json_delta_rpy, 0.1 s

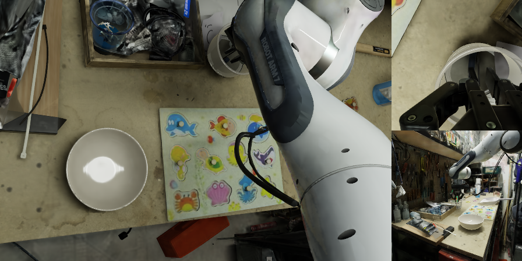R 709 -270 54, 5 -3 -100, 81 58 2, 19. Camera 444 203 715, 13 -48 -87, -6 -88 48

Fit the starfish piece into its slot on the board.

{"arm": {"position": {"x": -10.7, "y": -15.7, "z": 6.2}, "rotation": {"roll": 0.1, "pitch": 0.1, "yaw": -0.2}}}
